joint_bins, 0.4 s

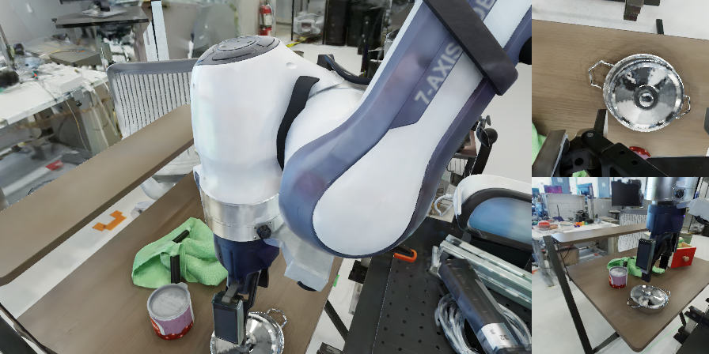R joints 16 15 5 -140 -5 155 16, 450 175 106, -1 -1 -100, -17 99 0, 88. Camera 290 433 528, 39 -73 -56, -88 -47 0

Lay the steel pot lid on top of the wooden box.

129 127 127 128 129 127 128 254
